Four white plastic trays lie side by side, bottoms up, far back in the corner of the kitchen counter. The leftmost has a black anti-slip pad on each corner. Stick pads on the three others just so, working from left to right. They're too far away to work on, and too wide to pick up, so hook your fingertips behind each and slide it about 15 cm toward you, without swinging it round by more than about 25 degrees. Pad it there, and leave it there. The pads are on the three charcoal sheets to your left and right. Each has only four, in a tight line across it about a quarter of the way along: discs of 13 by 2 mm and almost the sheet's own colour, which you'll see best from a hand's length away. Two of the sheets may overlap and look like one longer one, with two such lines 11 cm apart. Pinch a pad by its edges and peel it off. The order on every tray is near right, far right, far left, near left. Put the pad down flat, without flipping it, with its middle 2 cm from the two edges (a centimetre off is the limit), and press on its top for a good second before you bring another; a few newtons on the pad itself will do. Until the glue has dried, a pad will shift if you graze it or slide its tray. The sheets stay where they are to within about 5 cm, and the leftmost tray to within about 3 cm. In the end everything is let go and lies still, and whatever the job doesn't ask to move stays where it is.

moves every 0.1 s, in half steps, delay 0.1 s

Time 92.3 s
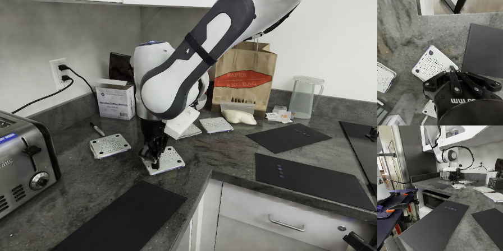C527 R479604385499600501460501408000e561470331

R511408547509520511516
R525416562510524514516
R535434571510526516513
R531460549505520512500
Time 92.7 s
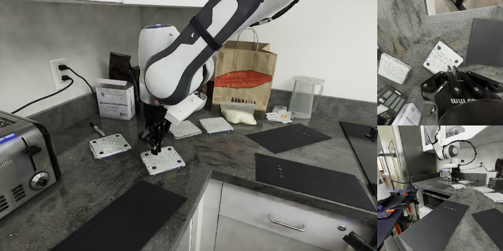C527 R479594393494600508452504412014e563466329

R532476554505522512519
R530486559507524512519
R530486572508526515516
R524488558505520512507
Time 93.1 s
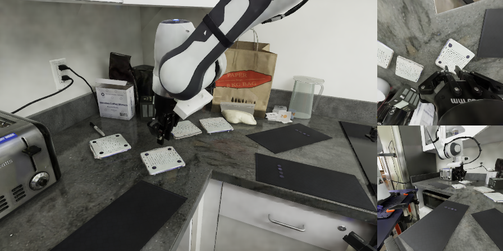C527 R484591405489598515441506419035e567465330

R524488564507520512518
R522490572508522515519
R522492584510524516516
R518496570507520512507
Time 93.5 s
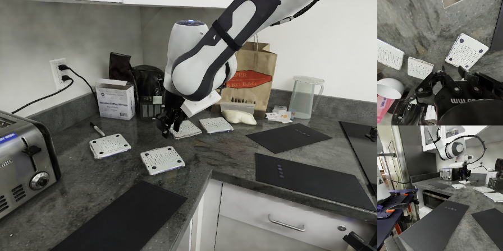C527 R489590415484596522433506426054e568466331

R517498576507520512512
R516500584508522515512
R518500598509526517510
R513500581507520512500
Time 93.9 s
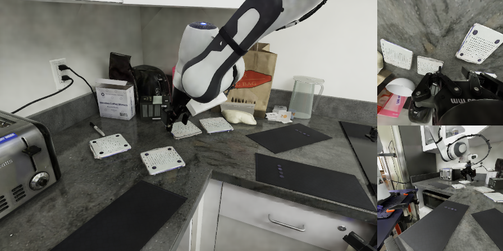C527 R493589425481594529425505434066e569468333

R514502584507520512500
R510500583507520512500
R510500583509520513500
R510502576507518512500
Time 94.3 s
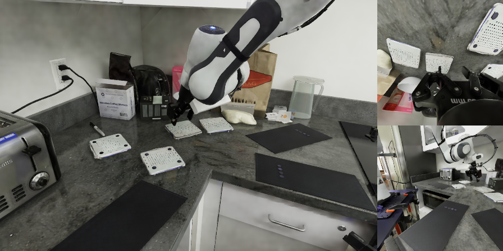C527 R497589436478591535419504441066e570471335

R506502562505516510500
R503502553504514507500
R500502548504512507500
R497500543503510505500
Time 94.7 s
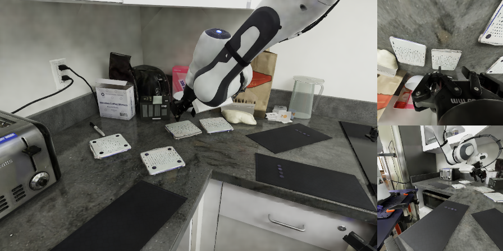C527 R499590442477589540415502447066e570474337

R497502539503508505500
R497502537503508505500
R498502535501508504500
R500502535501508504500
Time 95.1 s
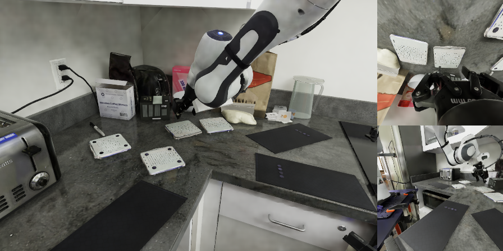C527 R500590446477588542414501449066e569476338

R498500533501508504500
R496500526501506504500
R496502522
R495502517
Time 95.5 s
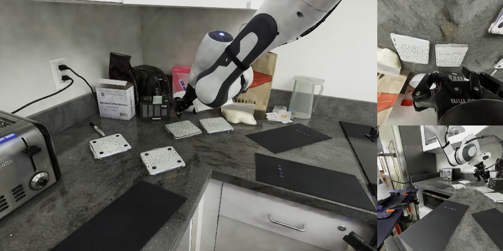C527 R501589448476587543413501451066e569477339

R495502515
R495502515
R496502513
R497502510
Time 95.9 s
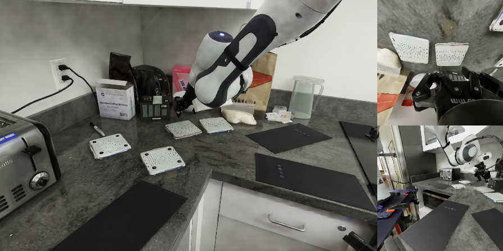C527 R500589449476587544412499452066e569477339

R499504504
hold
hold
R505500497
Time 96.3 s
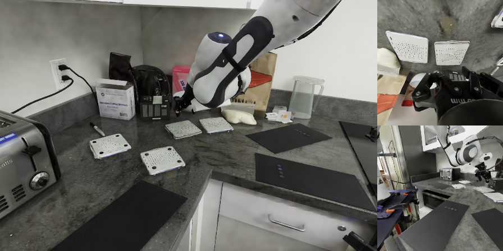C527 R499590450475586544412499453066e569479340

R505498497
R503498497
R501498496
R501498496
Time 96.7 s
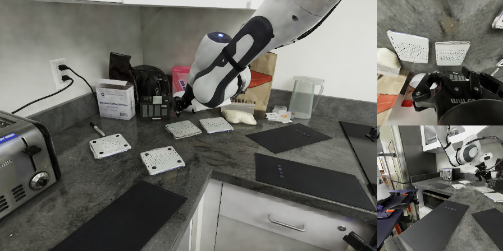C527 R500590450476587543412500452066e569479340

R501498498
R501496498
R492504514
R481512530
R465524552
R451538571
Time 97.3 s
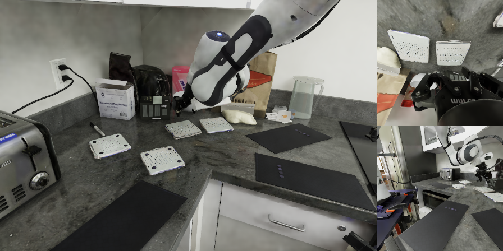C527 R499590452477587543412501452066e568481341

R453540565
R451550573
R451556579
R456550575
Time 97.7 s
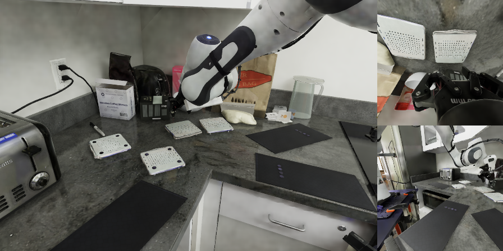C527 R493595460478588542412501452066e564492344

R463560566
R470570558
R480568546
R486560538
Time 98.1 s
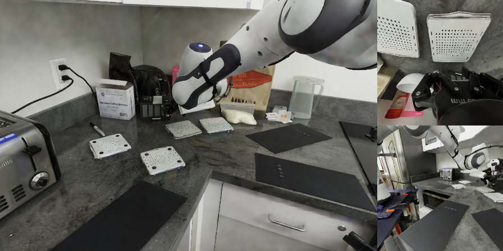C527 R489603466478588542413501451066e560505346

R497540522501502502500
R504522507
R515510486496502501500
R522502469494502500500
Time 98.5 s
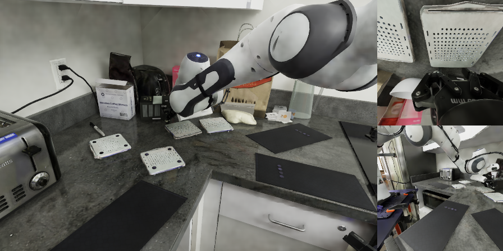C527 R488608467478588542413501451066e559512346

R535504442490502497500
R546504416487502496500
R556504398483502493500
R565504388483504493500
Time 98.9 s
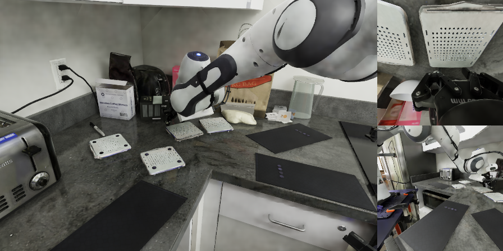C527 R490608460479590538413500451066e561505346

R559502409487504494500
R560500407489504495500
R559502401487504494500
R550502417491504495500
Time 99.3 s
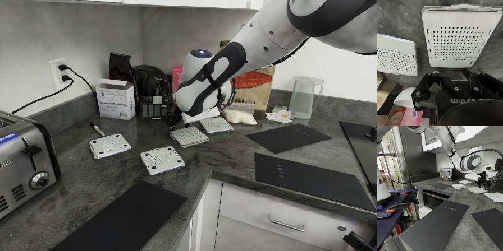C527 R495608450482593532413500451066e563494344

R553502409491504495500
R553498407491504495500
R553498407491502495500
R553498409491502495500
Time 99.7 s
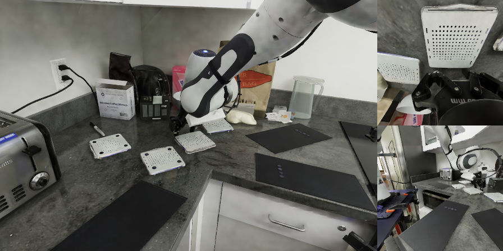C527 R500609439485595526413500451066e565486342

R545496426493502496500
R537494440
R528494456
R521496467
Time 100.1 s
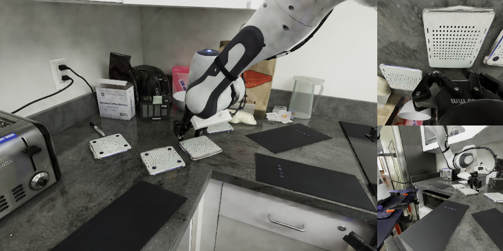C527 R504609432488597522413500451066e566481340

R512486483
R506476495
R504450499
R504426499
